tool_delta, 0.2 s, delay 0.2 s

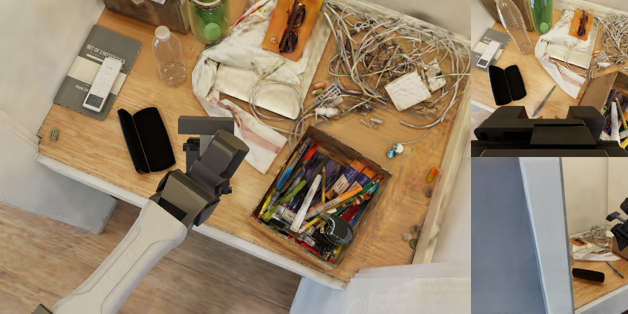R -45 872 191, 4 84 55, 100 -2 -4, 25. Camera 1007, 0 97 25, 100 0 0

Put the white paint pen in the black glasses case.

R486556467484495507501
